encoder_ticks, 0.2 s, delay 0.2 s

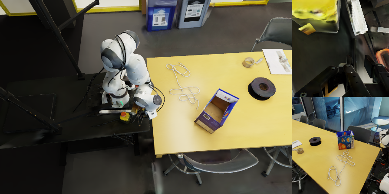R joints -19 2 -22 -172 -15 152 -7, 137 -143 80, -37 14 -92, 35 94 0, 24. Camera 148 -702 1449, 4 45 -89, 100 -8 0
1831,2075,1796,95,1876,3776,1971,24

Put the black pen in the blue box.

1838,2134,1805,111,1900,3811,1962,23
